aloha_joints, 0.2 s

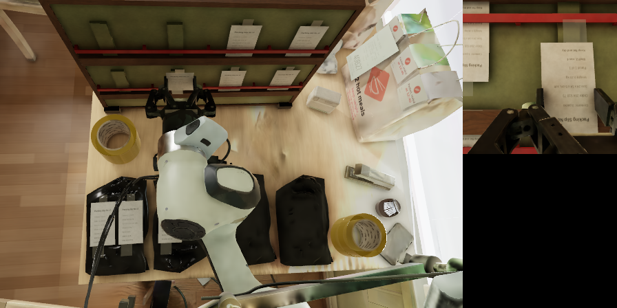R joints 23 91 73 -93 -160 165 72, 800 -38 242, 91 19 -36, -21 98 -1, 56. Camera 469 -108 899, 28 -9 -96, 14 -98 13
[0.393, 1.593, 1.280, -1.626, -2.786, 2.875, 1.261, 0.64]

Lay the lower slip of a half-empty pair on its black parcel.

[0.383, 1.554, 1.284, -1.687, -2.691, 2.717, 1.255, 0.49]
